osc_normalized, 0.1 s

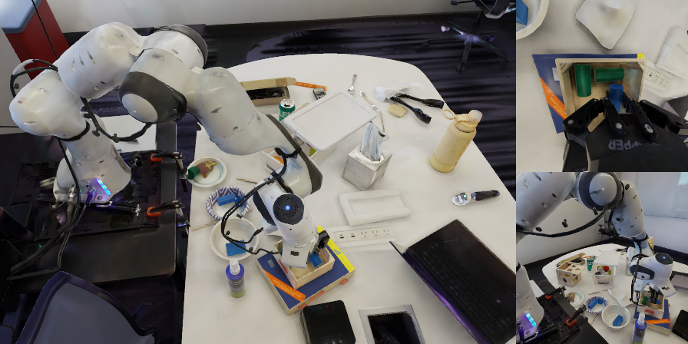R 583 -282 81, 28 12 -95, 90 31 30, 29. Camera 353 -753 1087, 9 62 -78, 99 -14 0

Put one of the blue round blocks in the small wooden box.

[-0.001, -0.001, -0.004, -0.002, 0.006, -0.001, 1.00]
